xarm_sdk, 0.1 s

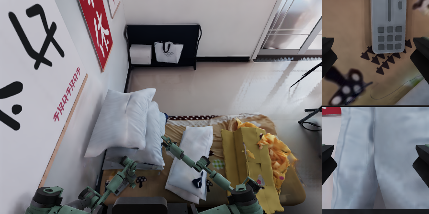R 558 -75 455, 71 71 -6, -6 -3 -100, 74. L 348 213 123, -2 27 -96, 67 72 19, 71. Camera -109 -61 1609, 65 0 -76, 0 -100 0
right.set_servo_cartesian([557.8, -74.9, 454.9, -93.7, 0.9, -45.1])
right.set_gripper_position(831)
left.set_servo_cartesian([347.6, 212.8, 123.2, 168.9, -11.3, 139.5])
left.set_gripper_position(804)

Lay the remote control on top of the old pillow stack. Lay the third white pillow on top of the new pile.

right.set_servo_cartesian([569.5, -27.1, 491.4, -93.5, -0.2, -43.6])
right.set_gripper_position(845)
left.set_servo_cartesian([347.7, 212.7, 123.2, 168.9, -11.3, 139.5])
left.set_gripper_position(842)
